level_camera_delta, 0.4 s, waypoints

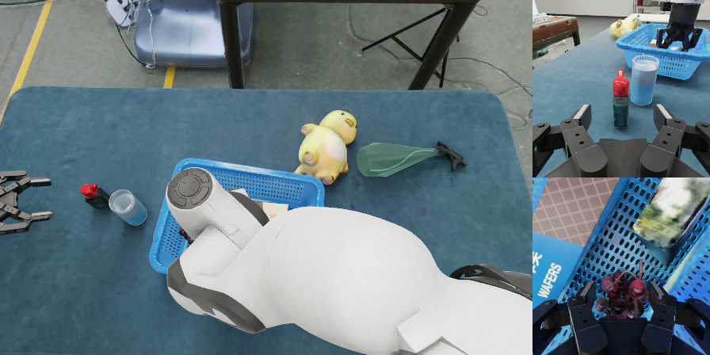R -117 819 202, 0 100 1, 35 1 -94, 59. L -492 749 280, 89 37 25, 27 0 -96, 70. Camera 858, -1 92 40, 100 1 0

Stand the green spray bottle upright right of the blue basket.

R503479498499500499500 L500500500500500500501
